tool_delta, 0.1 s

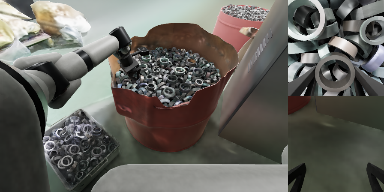R 532 768 129, 14 37 92, 99 -5 -12, 89. L -48 439 564, 28 95 18, 53 0 -85, 52. Base. Camera 851, 0 72 69, 100 0 0

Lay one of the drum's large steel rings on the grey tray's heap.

R500500500 L504505494499501500486 B500500500
